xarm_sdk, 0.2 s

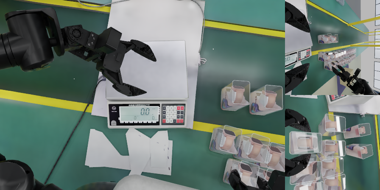R 276 -263 127, 46 11 -88, 23 -97 0, 67. L 369 143 290, 19 -84 -51, -97 -22 1, 92. Camera 177 69 1008, 18 10 -98, 49 -87 0
right.set_servo_cartesian([276.0, -262.9, 127.3, 179.9, -28.3, 13.1])
right.set_gripper_position(613)
left.set_servo_cartesian([368.9, 142.7, 289.9, 179.4, -59.2, -76.7])
left.set_gripper_position(850)

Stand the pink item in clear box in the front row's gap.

right.set_servo_cartesian([274.6, -263.9, 121.7, 179.9, -28.4, 12.7])
right.set_gripper_position(235)
left.set_servo_cartesian([368.9, 142.6, 290.2, 179.4, -59.2, -76.6])
left.set_gripper_position(849)
